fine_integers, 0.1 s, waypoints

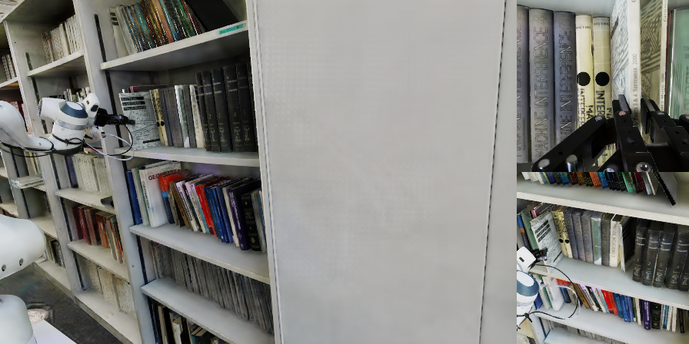R 678 440 561, 96 -6 -26, 3 99 -10, 16. Camera -129 -823 613, 78 58 -22, 58 -81 -9
67809,43953,56074,-399,18396,-1157,1587

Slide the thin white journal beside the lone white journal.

70217,44116,56226,-499,18298,-1096,28
